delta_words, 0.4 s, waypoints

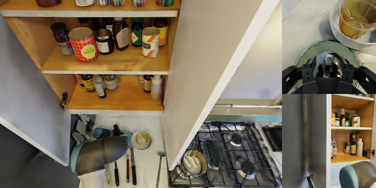R -160 1243 538, 57 79 24, 39 0 -92, 50. Camera 1305, -1 78 63, 100 1 0

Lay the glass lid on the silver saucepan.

R right 1 down 1 away 1 tipaway 0 close 4
